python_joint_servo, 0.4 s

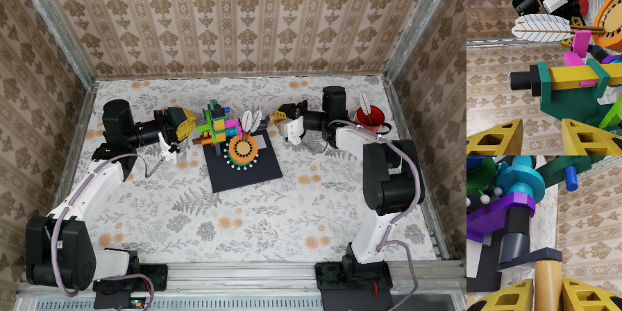R joints 5 106 63 10 -55 -95, 435 -114 158, 37 87 -32, 48 11 87, 18. L joints -10 75 49 11 57 104, 339 123 278, 41 -90 -15, -6 14 -99, 26. Camera -161 0 965, 50 2 -87, 0 -100 -2
right.servo_j([0.084, 1.852, 1.096, 0.180, -0.961, -1.653])
right.gripper.move(0.018)
left.servo_j([-0.169, 1.312, 0.855, 0.188, 1.002, 1.816])
left.gripper.move(0.026)

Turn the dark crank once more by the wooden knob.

right.servo_j([0.086, 1.918, 1.171, 0.179, -0.966, -1.642])
right.gripper.move(0.015)
